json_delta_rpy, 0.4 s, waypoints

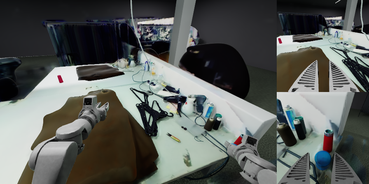R 285 -547 42, 64 -51 -58, -62 -78 0, 75. L 425 229 250, 95 0 -31, 0 -100 0, 34. Base. Camera -120 23 649, 87 -1 -50, -1 -100 0

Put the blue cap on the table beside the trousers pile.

{"right": {"position": {"x": 7.2, "y": -9.9, "z": -25.9}, "rotation": {"roll": -0.2, "pitch": -0.8, "yaw": -5.5}}, "left": {"position": {"x": 0.0, "y": 0.0, "z": -0.1}, "rotation": {"roll": 0.0, "pitch": 0.1, "yaw": 0.0}}, "base": {"forward": -0.1, "left": 0.0, "turn_left": 0.0}}
